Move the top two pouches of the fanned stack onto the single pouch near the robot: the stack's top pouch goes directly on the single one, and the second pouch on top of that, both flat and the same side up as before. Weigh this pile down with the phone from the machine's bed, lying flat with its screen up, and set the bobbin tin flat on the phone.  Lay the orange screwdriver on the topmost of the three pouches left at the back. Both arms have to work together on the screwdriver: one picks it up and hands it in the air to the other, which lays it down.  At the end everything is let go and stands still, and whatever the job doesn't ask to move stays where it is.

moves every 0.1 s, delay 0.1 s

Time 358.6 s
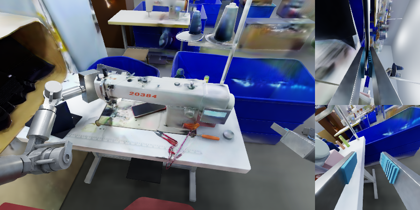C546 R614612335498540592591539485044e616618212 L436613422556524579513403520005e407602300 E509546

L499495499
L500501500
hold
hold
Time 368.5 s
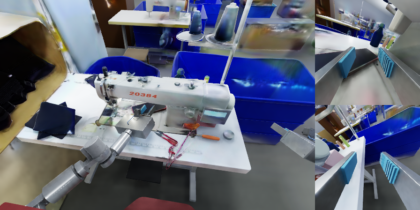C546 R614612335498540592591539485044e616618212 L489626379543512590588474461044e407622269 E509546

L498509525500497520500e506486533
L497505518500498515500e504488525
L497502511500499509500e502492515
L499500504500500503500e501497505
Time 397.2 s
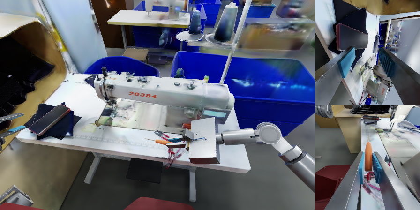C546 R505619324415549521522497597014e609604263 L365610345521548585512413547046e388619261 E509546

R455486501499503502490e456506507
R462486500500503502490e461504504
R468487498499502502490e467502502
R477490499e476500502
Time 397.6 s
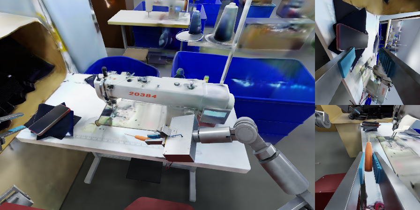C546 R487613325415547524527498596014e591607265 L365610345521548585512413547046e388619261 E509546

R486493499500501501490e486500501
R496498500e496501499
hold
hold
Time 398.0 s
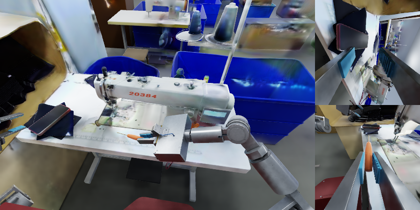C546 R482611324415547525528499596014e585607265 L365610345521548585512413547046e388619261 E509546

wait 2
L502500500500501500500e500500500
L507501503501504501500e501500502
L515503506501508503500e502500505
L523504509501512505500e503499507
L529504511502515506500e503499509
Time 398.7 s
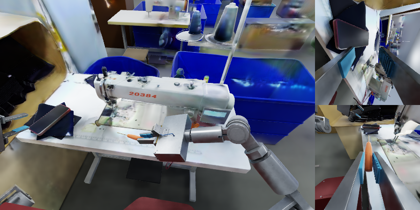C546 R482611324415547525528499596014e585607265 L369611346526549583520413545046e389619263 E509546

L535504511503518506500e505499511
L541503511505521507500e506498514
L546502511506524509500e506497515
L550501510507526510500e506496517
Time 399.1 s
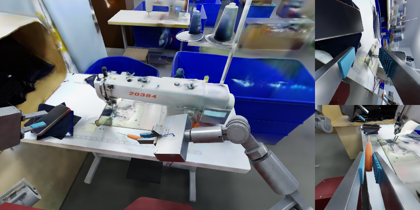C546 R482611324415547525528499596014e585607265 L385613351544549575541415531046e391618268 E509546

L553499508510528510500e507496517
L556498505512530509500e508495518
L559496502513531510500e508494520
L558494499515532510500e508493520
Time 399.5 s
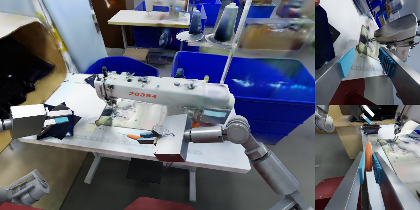C546 R482611324415547525528499596014e585607265 L409613354567547558561421495046e394616275 E509546

L557494495516533509500e509492521
L555493491517533508500e510492520
L553492487519533508500e510491520
L548492485520532507500e510491518
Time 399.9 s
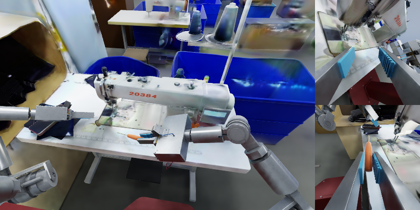C546 R482611324415547525528499596014e585607265 L434610351583547531556438445046e398612284 E509546

L543492483520531506500e509490518
L539493481519530505500e509490517
L535494480518529504500e509489517
L530494480518528503500e508489516
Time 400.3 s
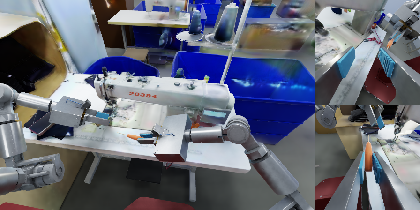C546 R482611324415547525528499596014e585607265 L452608343587549505525464410046e402608292 E509546

L525495481516525502500e508489514
L521496483514523502500e507490513
L517497485513520502500e506490512
L513497487511517501500e506492509
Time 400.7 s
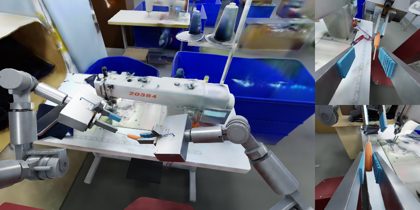C546 R482611324415547525528499596014e585607265 L463606335583554485490488401046e405604298 E509546

L509498489508514501500e504494507
L506499492505510500500e503495505
L504499496503505500500e502498502
L502499499e501499501
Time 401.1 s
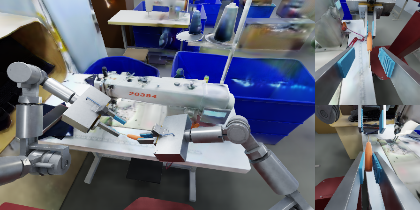C546 R482611324415547525528499596014e585607265 L466605331579556476472498404046e407602300 E509546

hold
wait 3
L511508495e506506494
L531522486e518517483
L534523484e520518481
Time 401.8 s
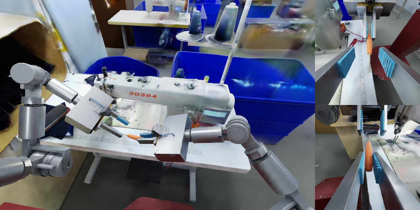C546 R482611324415547525528499596014e585607265 L471607329579557475470500404046e409603299 E509546

L517511491e510508490
L503502498
hold
hold
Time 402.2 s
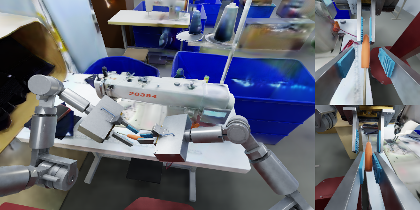C546 R482611324415547525528499596014e585607265 L478612325579556474470498405046e413607295 E509546

hold
L500500500500500500460
L500500500500500500460
L500500500500500500478
L500500500500500500485
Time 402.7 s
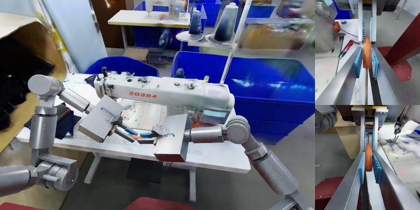C546 R482611324415547525528499596014e585607265 L478612325579556475470499405016e413607295 E509546

L500500500500500500485
L500501500500500500485
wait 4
R500500500500500500523
R500500500500500500523
R500500500500500500510
hold
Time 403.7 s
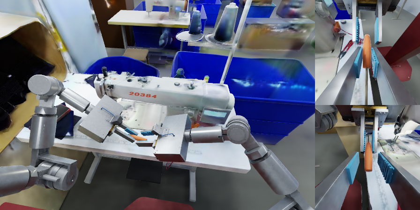C546 R482611324415546525528499596035e585607265 L478612325579556475470499405016e413607295 E509546

hold
hold
R512479496500500500538
R524458493500500500538
R516473496500500500515
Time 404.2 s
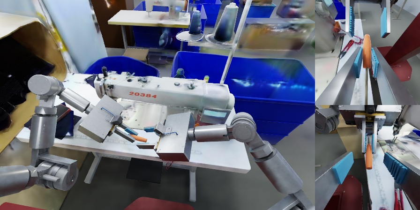C546 R486605323415547525528500596066e587606266 L478612325579556475470499405016e413607295 E509546

R504494500
hold
hold
hold
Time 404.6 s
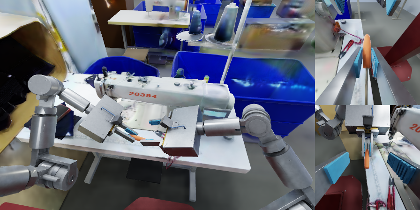C546 R489599323415546525528500596073e589604269 L478612325579556475470499405016e412607295 E509546

hold
L492501505500498501490e494500501
L470505519499491503490e479499502
L442508534497483506490e461496502
L420505543498477508490e447491502
L404497546500474509490e439486499
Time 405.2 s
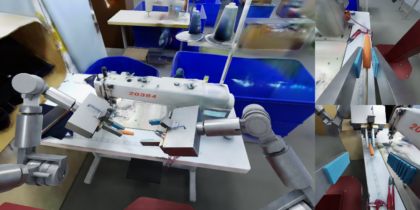C546 R489599323415546525528500596073e589604269 L460614336578561488488495401016e401605295 E509546

L401486541501474508490e441481497
L409479533503476506490e447479494
L426477523504481505490e459482493
L454483512503488503490e476487495
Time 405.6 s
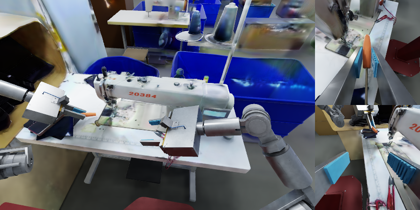C546 R489599323415546525528500596073e589604269 L420608352570569517525499403016e379598294 E509546

L483493504501495501490e491495498
L497499500
hold
hold
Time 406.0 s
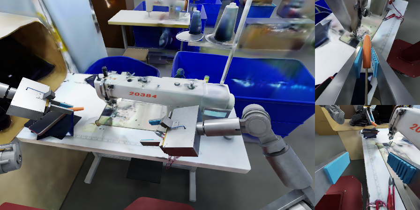C546 R489599323415546525528500596073e589604269 L412605355567570523532501405016e373596293 E509546

hold
L501500504e501500501
L502499513500496497490e503500503
L503498526500491494490e506500504
L504500538499488493490e509499507
L504501548499485491490e512498510
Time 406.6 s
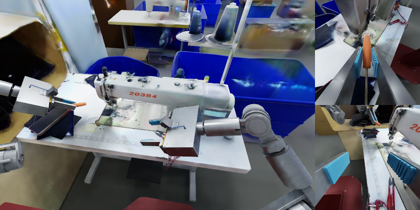C546 R489599323415546525528500596073e589604269 L413605362569566529540498409016e375595295 E509546

L503504556498482490490e515498512
L500508560497481491490e517496514
L497514563498480493490e518495514
L497519563498479494490e519494514
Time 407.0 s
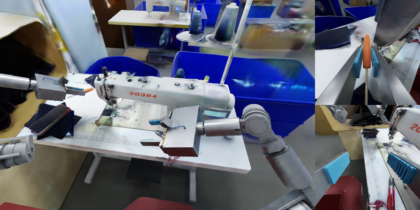C546 R489599323415546525528500596073e589604269 L413608387567558546563488423016e382594300 E509546

L497523561497480496490e521492515
L497526556498482498490e521490515
L498528551499483500490e522491514
L500528544499484503490e522490513
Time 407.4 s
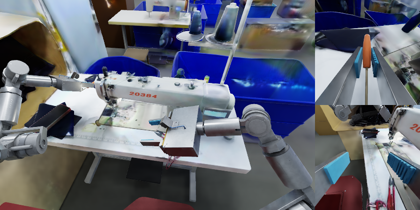C546 R489599323415546525528500596073e589604269 L412619413554556563582482446016e390591306 E509546

L503526537500487505490e522489512
L505522532502490506490e520488511
L506518527502492506490e518488510
L508513521502495506490e516488509
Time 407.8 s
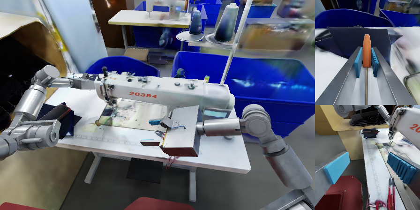C546 R489599323415546525528500596073e589604269 L413629429537559572592489462016e399586311 E509546

L509507517503497506490e514490507
L508506513503497505490e512493504
L507503509503498504490e509496503
L505501505502500503490e506497502
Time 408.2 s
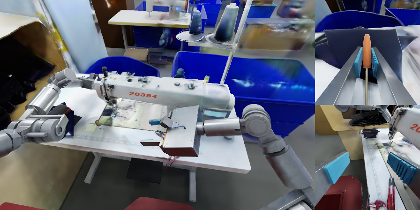C546 R489599323415546525528500596073e589604269 L416633436528558576594498467016e405582314 E509546

L502500501e502498501
hold
hold
hold
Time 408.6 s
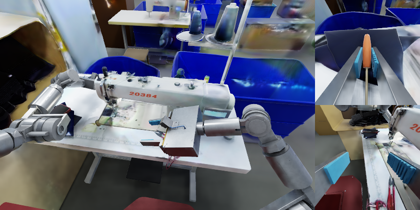C546 R489599323415546525528500596073e589604269 L417633436527558577594500467016e406582314 E509546

hold
L500500500500500500520
L500501500500500500520
L500500500500500500508
hold
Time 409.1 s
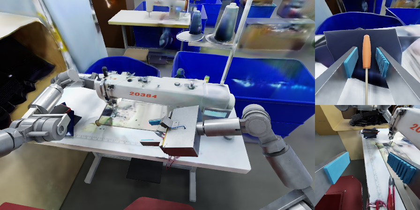C546 R489599323415546525528500596073e589604269 L417633436527558577594500467035e406582314 E509546

hold
hold
L497478491500500500516
L494456481500500500516
L495475487
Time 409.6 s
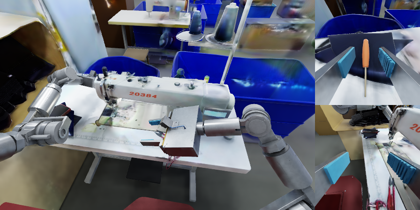C546 R489599323415546525528500596073e589604269 L417625434528557577594500466048e407585312 E509546

L499497497
L500501499
hold
hold
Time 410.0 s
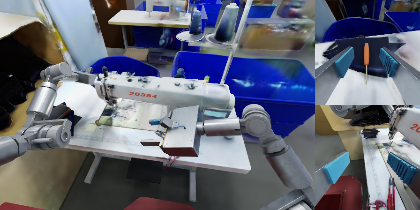C546 R489599323415546525528500596073e589604269 L416621432527558577594500467050e408588311 E509546

hold
L497501500500498500500e500502499
L488503501502495501500e500508495
L476505502505491502500e500516490
L467504501508488503500e499523484
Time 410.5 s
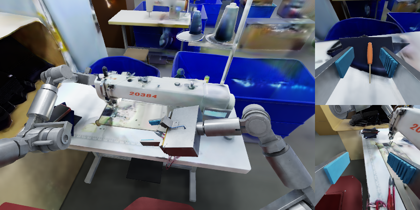C546 R489599323415546525528500596073e589604269 L412622432522556580596501472050e408591309 E509546

L461501498511486503500e499528478
L458496492514485503500e499532472
L458488485517485504500e498536465
L463479477520487504500e497535459
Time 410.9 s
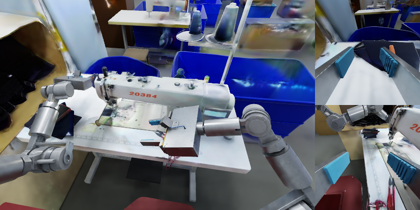C546 R489599323415546525528500596073e589604269 L395620431502540592600508495050e408603298 E509546

L473469468522491504500e497534454
L485462458523495504500e496531448
L499456450524500504500e496528444
L514454443523505505500e495523442
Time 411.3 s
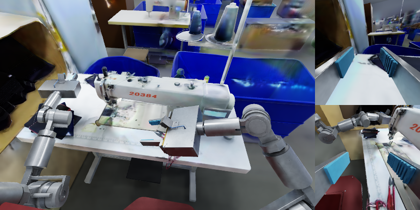C546 R489599323415546525528500596073e589604269 L385604415489505599599511510050e406617278 E509546

L526455437521509504500e495517441
L537458435519512504500e495511442
L544465435515514504500e496506445
L548472436511516505500e495502449
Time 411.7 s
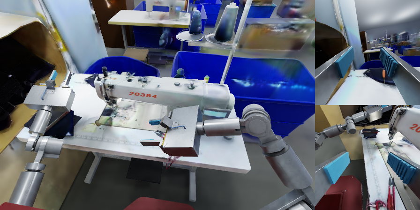C546 R489599323415546525528500596073e589604269 L398583388505473596599514499050e404623254 E509546

L548479440508516506500e497498453
L543484448505514507500e497496461
L535491457502512504500e498495469
L527495468501509504500e498496477
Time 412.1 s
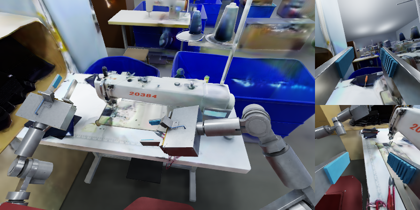C546 R489599323415546525528500596073e589604269 L418574363529464589595522478050e402623236 E509546

L515498483501506502500e499497488
L505500494e500499496
hold
hold
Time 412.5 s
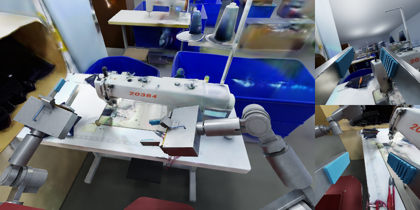C546 R489599323415546525528500596073e589604269 L424573356536464586592525471050e402622230 E509546

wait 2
L502502501499500499500e500500499
L509508502497500498500e499500498
L519516503495501497500e498500496
L528526503491503495500e498499495
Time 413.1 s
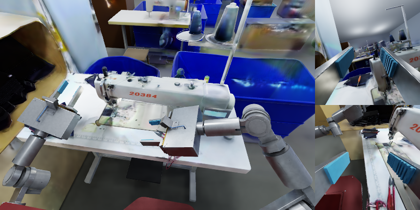C546 R489599323415546525528500596073e589604269 L426576357536466587593523471050e402622229 E509546

L538534501488504495500e499499493
L546541497486504496500e499499492
L554547490484506497500e499499492
L557548483483508497500e499499492
